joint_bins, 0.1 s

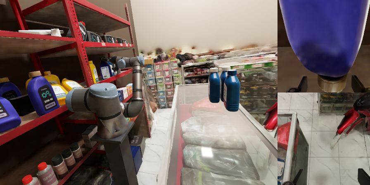R joints -72 -54 -113 -76 81 15, 381 -453 255, 47 -2 -88, 1 -100 2, 88. L joints 91 32 -96 -28 16 92, 624 792 211, -3 96 27, -100 -3 0, 75. Camera -464 40 178, 89 36 -27, 32 -93 -16

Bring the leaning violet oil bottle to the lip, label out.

128 128 128 128 128 128 255 129 126 139 92 133 156 218
